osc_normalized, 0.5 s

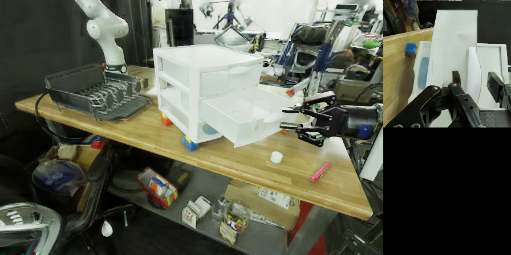R 435 126 208, 74 65 -14, 11 9 99, 36. Camera 177 527 438, 75 -39 -54, -45 -89 2

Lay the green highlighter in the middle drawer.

[0.002, -0.002, 0.003, 0.000, 0.000, 0.000, 0.17]
